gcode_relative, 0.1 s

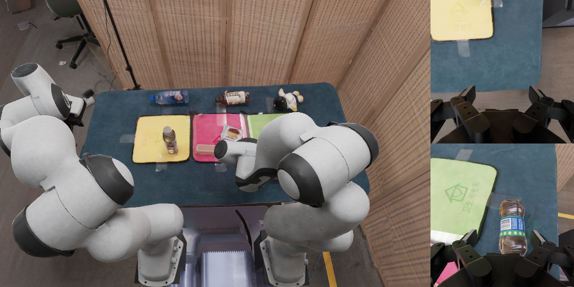R 317 -179 89, 16 -58 -80, -97 -24 -2, 85. L 342 553 312, -1 1 -100, -100 1 1, 85. Camera -183 23 1161, 50 1 -86, 1 -100 0

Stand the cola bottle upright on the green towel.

T1 G91 G1 X-0.5 Y-0.9 Z-1.2 A0.0 B0.0 C0.0 S84.9
